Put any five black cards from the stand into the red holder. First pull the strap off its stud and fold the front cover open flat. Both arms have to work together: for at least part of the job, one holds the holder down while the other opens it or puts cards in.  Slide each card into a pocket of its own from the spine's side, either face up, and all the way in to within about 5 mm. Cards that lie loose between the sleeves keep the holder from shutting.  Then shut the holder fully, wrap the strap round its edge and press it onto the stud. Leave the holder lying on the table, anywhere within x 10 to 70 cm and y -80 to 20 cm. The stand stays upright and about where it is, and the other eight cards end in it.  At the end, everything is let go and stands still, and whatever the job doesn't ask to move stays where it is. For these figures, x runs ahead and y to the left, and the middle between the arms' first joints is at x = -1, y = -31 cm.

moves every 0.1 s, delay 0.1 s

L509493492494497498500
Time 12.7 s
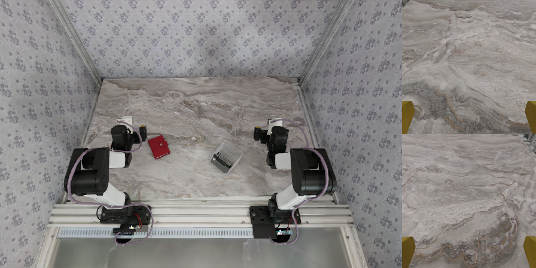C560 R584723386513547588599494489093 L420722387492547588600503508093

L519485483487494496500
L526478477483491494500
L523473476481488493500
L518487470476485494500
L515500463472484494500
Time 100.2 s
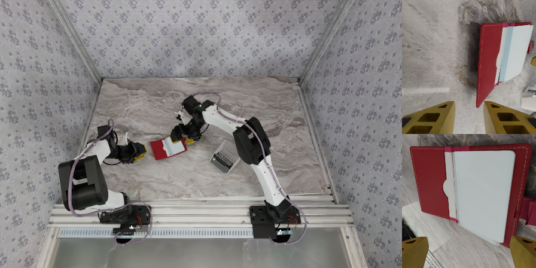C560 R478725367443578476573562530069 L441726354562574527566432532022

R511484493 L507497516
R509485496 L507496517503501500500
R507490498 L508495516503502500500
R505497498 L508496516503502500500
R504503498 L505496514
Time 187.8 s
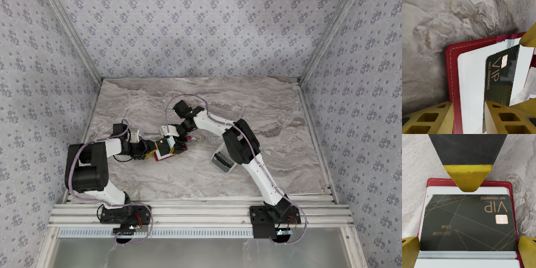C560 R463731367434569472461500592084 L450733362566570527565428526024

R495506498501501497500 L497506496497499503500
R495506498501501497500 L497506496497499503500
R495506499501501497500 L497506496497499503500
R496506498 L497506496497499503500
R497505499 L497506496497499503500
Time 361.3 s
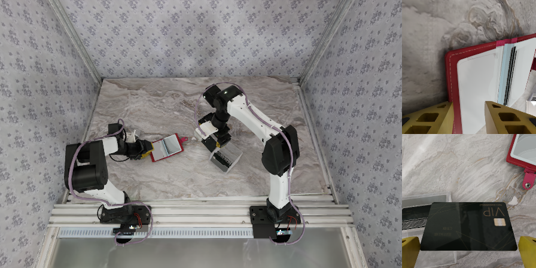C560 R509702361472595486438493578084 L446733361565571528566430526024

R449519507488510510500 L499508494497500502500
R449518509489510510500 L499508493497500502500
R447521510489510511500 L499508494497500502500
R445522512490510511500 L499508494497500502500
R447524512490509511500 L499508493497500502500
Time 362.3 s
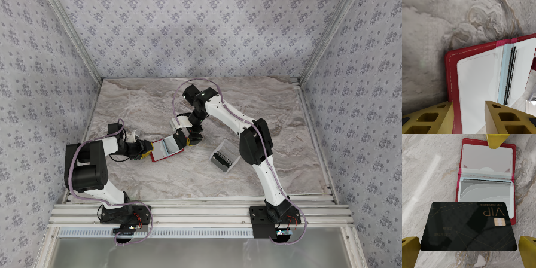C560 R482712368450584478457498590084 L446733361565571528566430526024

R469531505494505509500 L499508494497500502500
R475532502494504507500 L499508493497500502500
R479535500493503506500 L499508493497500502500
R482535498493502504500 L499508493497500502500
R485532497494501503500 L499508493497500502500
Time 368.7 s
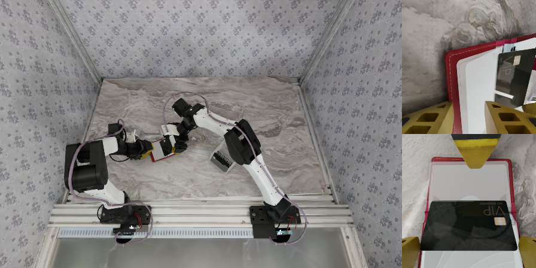C560 R466729368440576476464500593084 L446733362565571528566429526024

R487503497499499504500 L499508493497500502500
R487503496498499504500 L499508493497500502500
R489502497498499504500 L499508493497500502500
R491501497498499503500 L499508493497500502500
R493500498498499503500 L499508493497500502500
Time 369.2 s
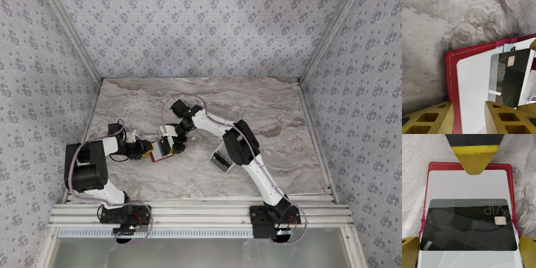C560 R464730367439576476464500593084 L446733362565571528566429526024

R493500498499499503500 L499508493497500502500
R493500498499499503500 L499508493497500502500
R494500498499498503500 L499508493497500502500
R494500498499498503500 L499508493497500502500
R494500498499499503500 L499508493497500502500
R495499498 L499508493497500502500
R497497499 L499508493497500502500
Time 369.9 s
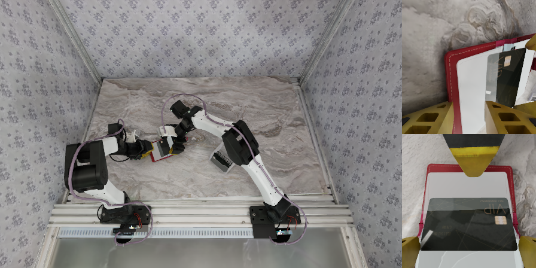C560 R463731367438575476464500593084 L446733362565571528566429526024

R497497499 L499508493497500502500
R498497499 L499508493497500502500
R498497499 L499508493497500502500
R498497499 L499508493497500502500
R498497499 L499508493497500502500
R498497499 L499508493497500502500
R498497499 L499508493497500502500
R499498500 L499508493497500502500
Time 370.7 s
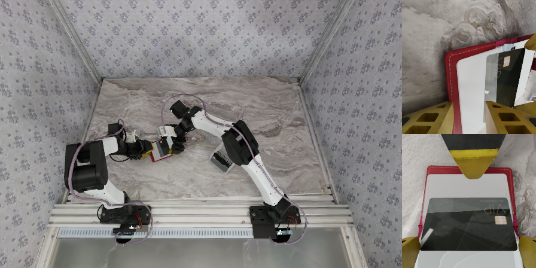C560 R462731367437574475464500593084 L446733362565571528566429526024

L499508493497500502500
L499508493497500502500
L499508493497500502500
L499508493497500502500
L499508493497500502500
L499508493497500502500
L499508493497500502500
L499508493497500502500
L499508493497500502500
R500499499499499501500 L499508493497500502500
R500500498499499503500 L499508493497500502500
R498500498498499505500 L499508493497500502500
R497500497497499507500 L499508493497500502500
R495500497497500507500 L499508493497500502500
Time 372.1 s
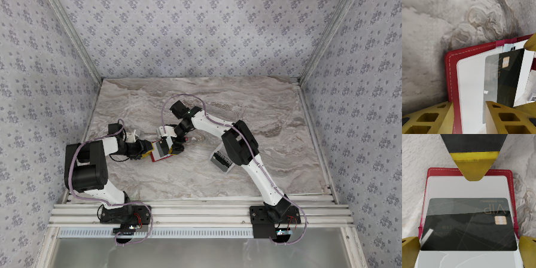C560 R462731367436573475463500593084 L446733362565571528566429525024

R494499496497500507500 L499508493497500502500
R495500497498501505500 L499508493497500502500
R495502497498501504500 L499508493497500502500
R495503498498501504500 L499508493497500502500
R495503498498501504500 L499508493497500502500
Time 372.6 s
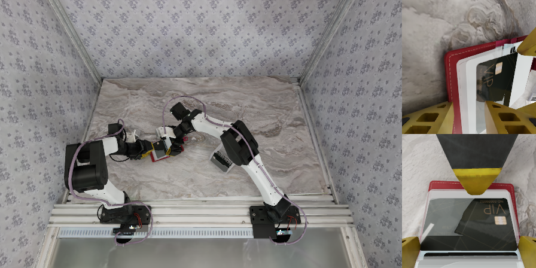C560 R459731365431567472462500593084 L446733362565571528566429525024

R495503498498501504500 L499508493497500502500
R495504497498500504500 L499508493497500502500
R495504498498500504500 L499508493496500502500
R495504498498500503500 L499508493496500502500
R497503498 L499508493496500502500
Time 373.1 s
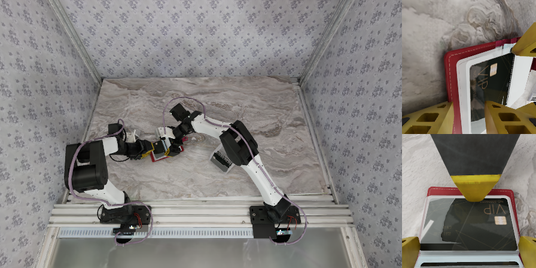C560 R457731365428563471463500593084 L446733362565571528566429525024

R498502498 L499508493497500502500
R499502499 L499508493497500502500
R499502499 L499508493497500502500
R499502499 L499508493496500502500
R499501499 L499508493496500502500
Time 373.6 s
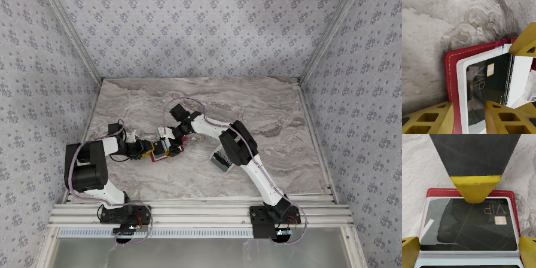C560 R457732365428563471463500593084 L446733362565571528566429525024

L499508493496500502500
L499508493497500502500
L499508493497500502500
L499508493496500502500
L499508493496500502500
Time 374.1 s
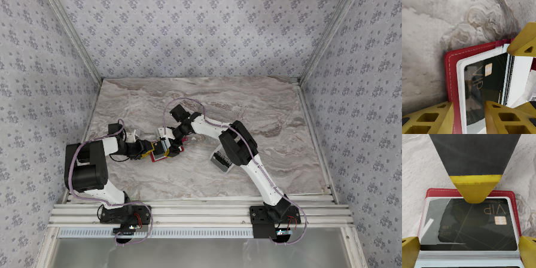C560 R457732365427562471463501593084 L446733362565571528566429525024

L499507493497500502500
L499507493497500502500
R501499500 L499507493496500502500
R503498501 L499508493496500502500
R503498501 L500500497497500502500
R503498501 L500492500497500502500
R502498501 L499486500496500502500
R502498501 L499480500497500502500
R503499501 L496479499
R504500502 L494477498
R506500503500501502500 L488478497
R506499504498501505500 L484480496
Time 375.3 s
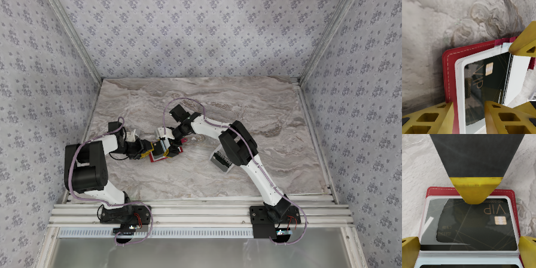C560 R456731364426560469462501593084 L445732361563574524568432529024

R506498504498501506500 L484482496503501499500
R505494505498501507500 L495480499504502499527
R506492506498502507500 L505479502504503499527
R506492506498502506500 L509478505505502499514
R506491506498502505500 L510478505504501499500
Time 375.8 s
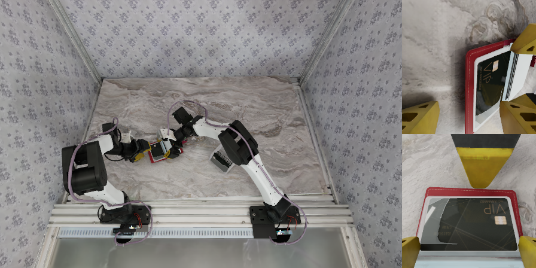C560 R456732363421551466461501592084 L442731359563574524568433530050

R506491506498502504500 L510479506504500499500
R506491506498502505500 L509480506504499499500
R506490507496502510500 L506482506504499499500
R507490507494502515500 L503484505503499499500
R506490507495503512500 L501485505503499499500
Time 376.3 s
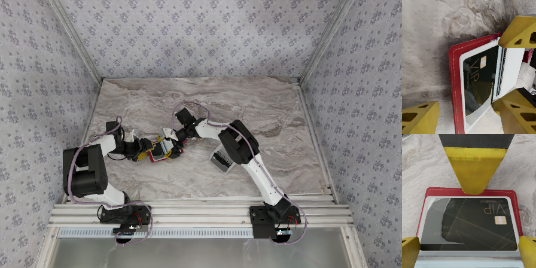C560 R456732363416540463460501592084 L445730358563574523568433529050

R505490507498503507500 L501485505504499499500
R503491507499503502500 L501485505504500499500
R503492507 L501485505504500499500
R503492507 L501487505503500499500
R503493508 L501489505
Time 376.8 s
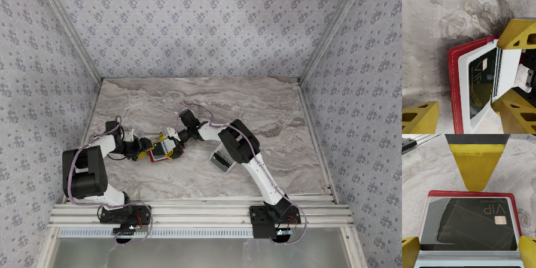C560 R457731363414534463461502592084 L444728359563574525568432528050

R503493507 L501493503
R503493507 L501496500
R503494506 L502498498
R502495505 L502498499
R500496503 L501498500
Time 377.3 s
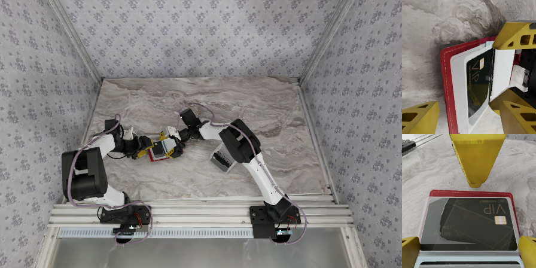C560 R458730364413534464462502593084 L444726360563573526568432528050

R499498501
hold
hold
hold
hold
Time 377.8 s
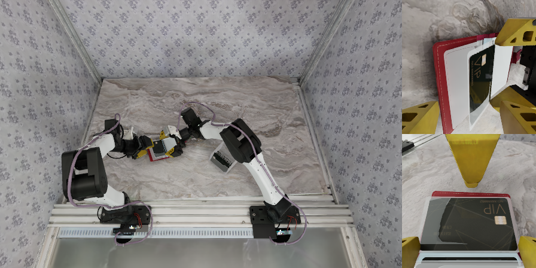C560 R458730365413534465463501593084 L445726360564573525567431527050

hold
hold
hold
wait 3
L508503502
L515504503
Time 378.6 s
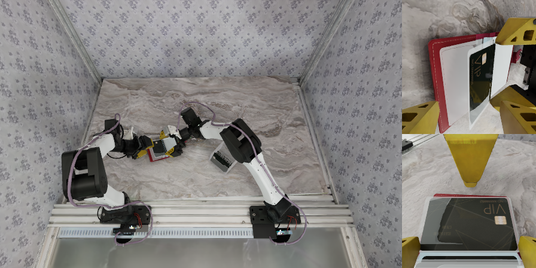C560 R458730365413534465463501593084 L445726360564573525567431528050

L515505503
L512506505
L509507506
L508507505
L507508504
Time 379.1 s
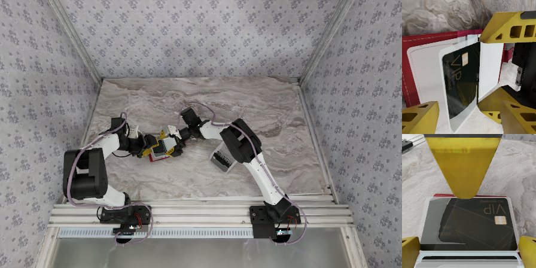C560 R458730365413534465463501593084 L451725361565572524567430527050

L506509504501498502500
L507509505
L509508505
R498499498 L508508504
R497499497 L507507502
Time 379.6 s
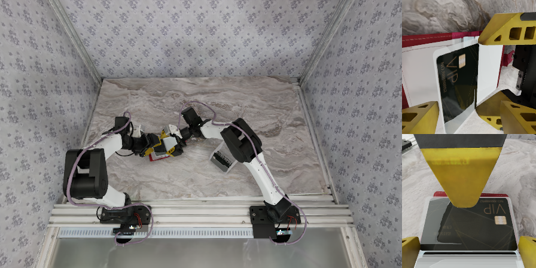C560 R459730366413535466464502593084 L453726363563574525568432529050

R497499497 L506507502
R497499497 L506507501
R497499497 L506506501
R497499497 L506506501
R497499497 L504505501
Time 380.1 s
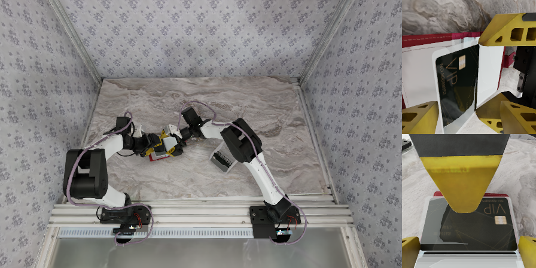C560 R459730366413535466464502593084 L453726363562574525568433529050

R498499498 L502504502
R498499499 L501503502
hold
hold
hold
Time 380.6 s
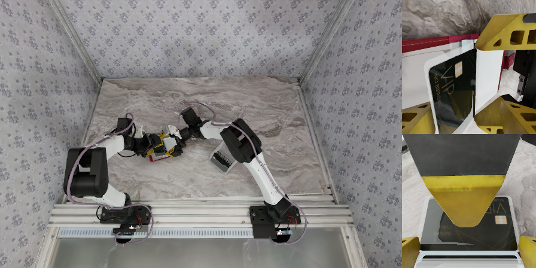C560 R458730365413535465464502593084 L454727363564573526567431528050

hold
R500499501501500501514
R500500501501500501509
R500500501500500500506
R503501504 L498502498
